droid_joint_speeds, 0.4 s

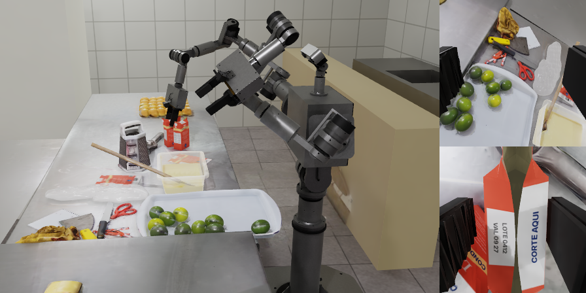R joints 35 36 -33 -75 120 68 16, 511 -367 118, 24 9 -97, 34 -94 0, 48. L joints -39 93 -115 -95 71 147 18, 409 428 420, 80 1 -60, 30 -87 39, 72. Camera 514 1774 774, -10 -93 -34, -99 11 0

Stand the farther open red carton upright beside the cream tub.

[-0.02, 0.00, 0.00, -0.01, -0.01, -0.02, 0.00, 0.70, 0.00, 0.00, 0.00, 0.00, 0.00, 0.00, 0.00, 0.00]
